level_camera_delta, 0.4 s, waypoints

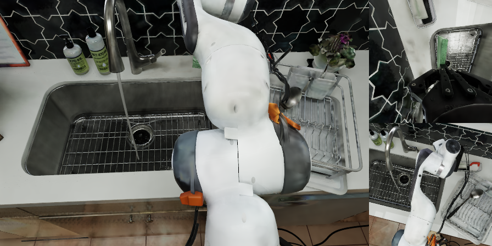R 73 570 660, -17 98 9, -7 8 -99, 3. Camera 993, 0 84 54, 100 0 0

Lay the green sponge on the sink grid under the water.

R431535475483526515497
